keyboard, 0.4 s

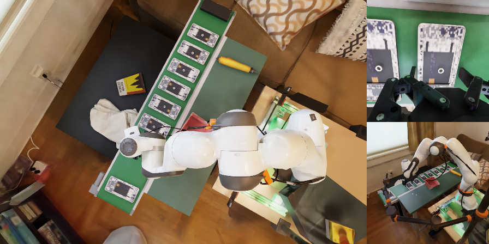R -209 1149 -11, -1 100 0, -46 0 -89, 89. Camera 1407, 0 100 10, 100 0 0

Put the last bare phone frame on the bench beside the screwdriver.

> a18 r18 s38 q1
